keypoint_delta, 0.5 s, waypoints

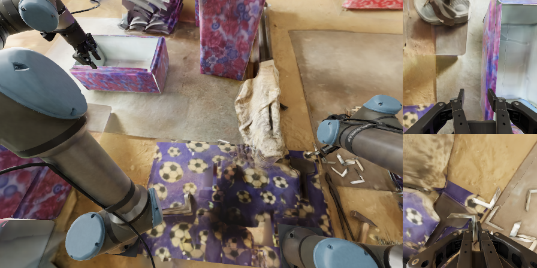R 526 730 255, -5 99 -15, 91 10 39, 11. L -494 492 623, 0 100 7, 6 -7 100, 50. Camera 802, -3 89 45, 100 4 0

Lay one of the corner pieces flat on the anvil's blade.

R451544477514500496491498492 L500500500500500504500501495
